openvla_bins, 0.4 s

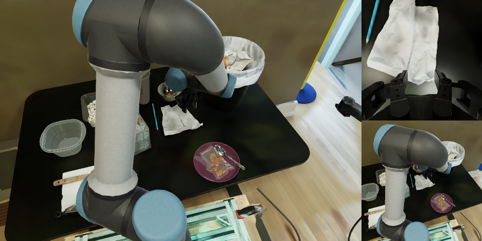R 39 -59 1055, 1 67 74, 82 -43 38, 45. Camera 866, 0 -66 -75

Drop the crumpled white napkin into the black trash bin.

120 119 133 130 129 129 136
